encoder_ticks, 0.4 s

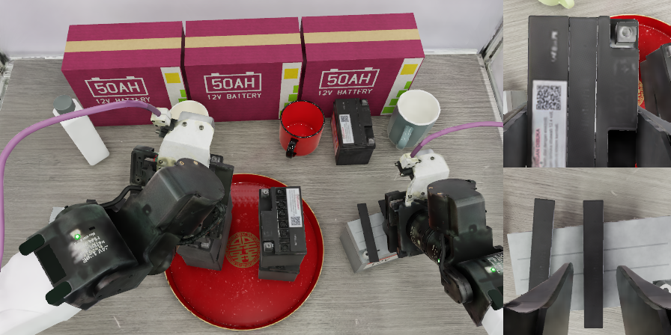R joints 13 57 37 -25 1 1, 265 -240 124, 69 15 -71, 22 -98 0, 32. L joints -54 76 78 -50 -34 -27, 259 94 265, 77 -12 -62, -20 -98 -6, 71. Camera 1 0 858, 45 1 -89, 0 -100 -1
2201,2691,2469,1758,2060,2060,32,1439,2912,2935,1479,1667,1744,71

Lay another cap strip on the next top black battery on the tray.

2201,2691,2469,1757,2060,2060,33,1439,2907,2933,1515,1651,1742,54
